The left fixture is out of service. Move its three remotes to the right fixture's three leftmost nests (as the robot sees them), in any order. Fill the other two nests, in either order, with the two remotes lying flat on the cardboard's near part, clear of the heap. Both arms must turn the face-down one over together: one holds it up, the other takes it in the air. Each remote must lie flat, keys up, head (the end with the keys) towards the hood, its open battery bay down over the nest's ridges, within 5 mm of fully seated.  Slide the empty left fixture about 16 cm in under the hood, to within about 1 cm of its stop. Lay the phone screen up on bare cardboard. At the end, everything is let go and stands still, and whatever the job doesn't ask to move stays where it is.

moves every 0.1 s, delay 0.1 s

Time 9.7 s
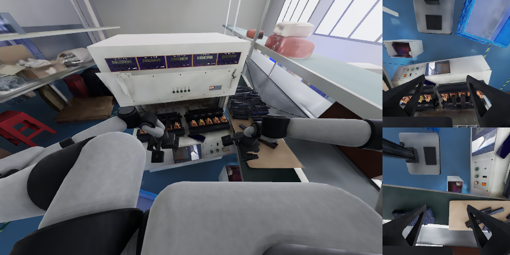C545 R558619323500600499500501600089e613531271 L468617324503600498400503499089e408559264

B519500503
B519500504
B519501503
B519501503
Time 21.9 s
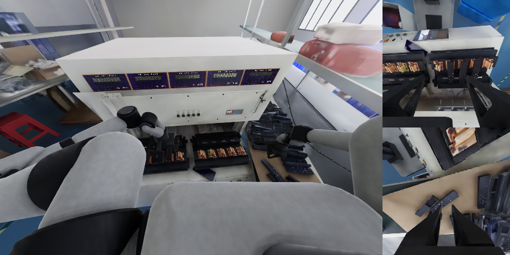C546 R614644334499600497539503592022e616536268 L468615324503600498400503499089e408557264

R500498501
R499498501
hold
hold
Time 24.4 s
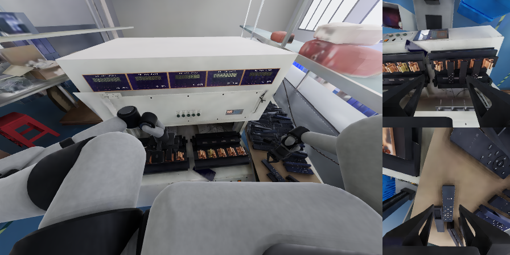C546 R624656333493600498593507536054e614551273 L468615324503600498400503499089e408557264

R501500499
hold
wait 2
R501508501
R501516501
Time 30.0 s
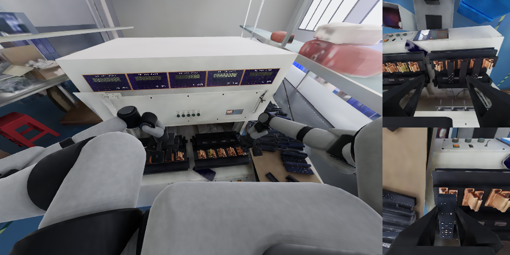C546 R586652353503600503401503490034e602558288 L468615324503600498400503499089e408557264

R498498503
R499499502
R499499502
R499499502
R500499502
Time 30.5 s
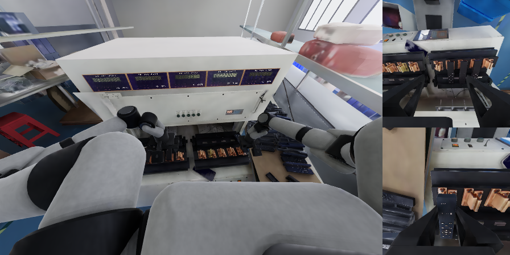C546 R586651353502600503401502490034e602558288 L468615324503600498400503499089e408557264

hold
hold
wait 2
R499501502
R498502503
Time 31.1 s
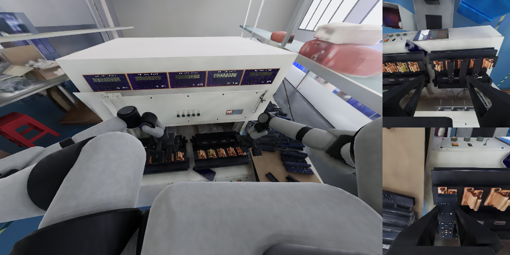C546 R586652354501600503400502490034e602558288 L468615324503600498400503499089e408557264

R497503504
R496503504
R497502501
R498500500
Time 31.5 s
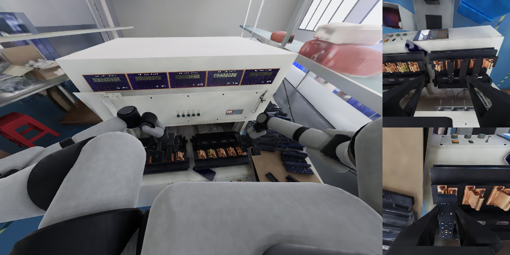C546 R585653355501600504400502490034e601559289 L468615324503600498400503499089e408557264

R499502499
R499504499
R499505499
R498506500
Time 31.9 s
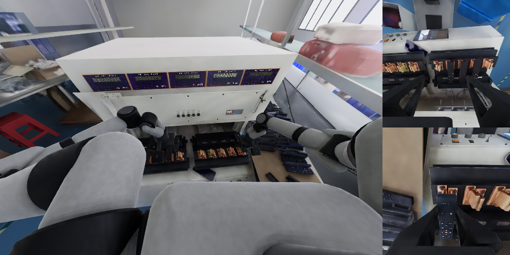C546 R585653356502600504401502490034e600560290 L468615324503600498400503499089e408557264

R498506499
R498506499
R499506499
R499506499
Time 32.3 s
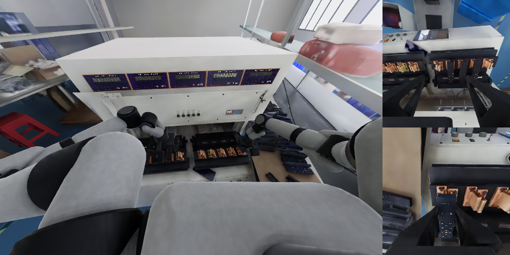C546 R585655356502600504401502490034e599561290 L468615324503600498400503499089e408557264

R498506499
R498505499
R498503499
R498502498
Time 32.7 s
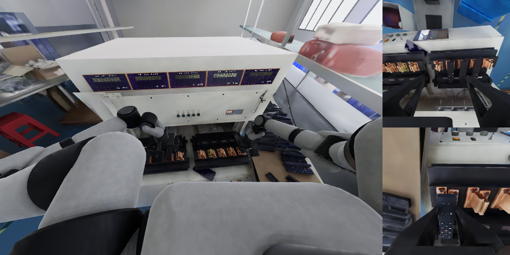C546 R585657356502600504401502490034e599562290 L468615324503600498400503499089e408557264

R498502498
R498502498
R498502498
R499502498
R499502498
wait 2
R499500497
R498501495
R499501495
R500501496
R500501496500500500522
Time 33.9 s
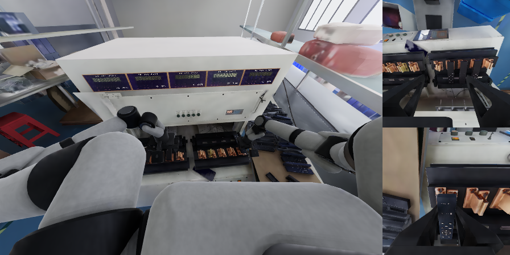C546 R585657356501600504400501491034e599562290 L468615324503600498400503499089e408557264

R500501496500500500522
R500501497500500499516
R503497501
R502496503
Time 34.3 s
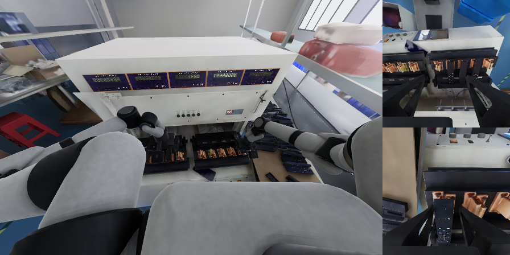C546 R584658354501600503400501490055e599562289 L468615324503600498400503499089e408557264

R501497502
R501498501
R501490500
R500482500
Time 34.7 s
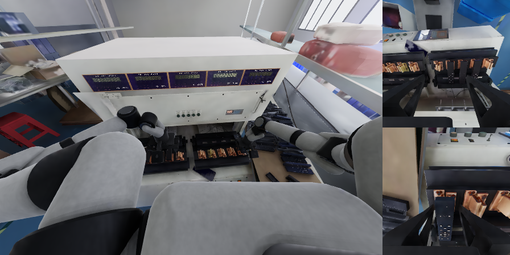C546 R584657354501600504400501491055e601560289 L468615324503600498400503499089e408557264

R503472500500502500500
R506468498499504500500
R513475493499513499500
R518482489499521499500
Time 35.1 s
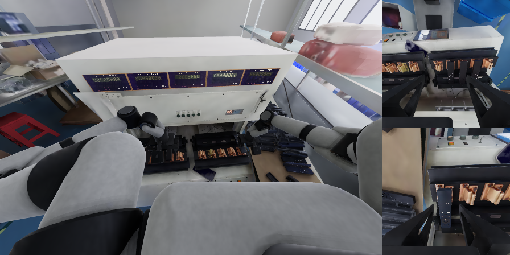C546 R585645354500600504400500500055e605553286 L468615324503600498400503499089e408557264

R524489484498528499500
R527490482498532499500
R527490482499533499500
R527489482499533499500
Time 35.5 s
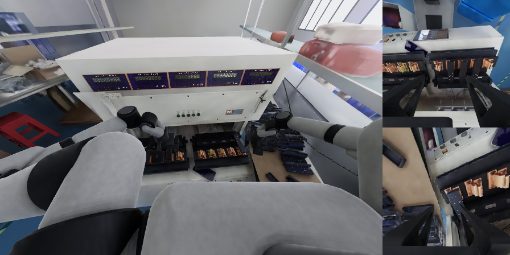C546 R593641347501600502410500543055e612544278 L468615324503600498400503499089e408557264

R527491481498533499500
R525493481498533499500
R522495481499533500500
R521497480498533500500
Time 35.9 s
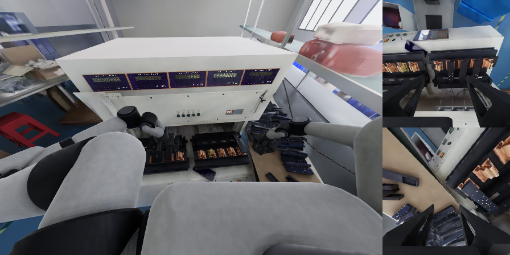C546 R601639341501600500436501577055e616537271 L468615324503600498400503499089e408557264

R520499480498533500500
R518501480498533500500
R515503480499532500500
R515504482500532500500
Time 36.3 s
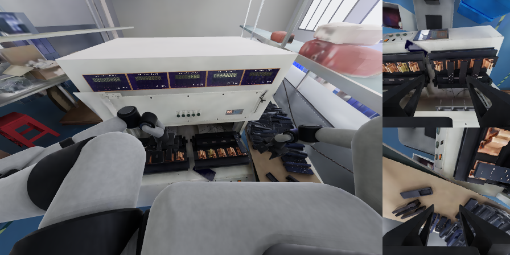C546 R610639332501600497485503599055e617531265 L468615324503600498400503499089e408557264

R514506481500533501500
R513508480500533501500
R513509480499533500500
R512509480499533500500
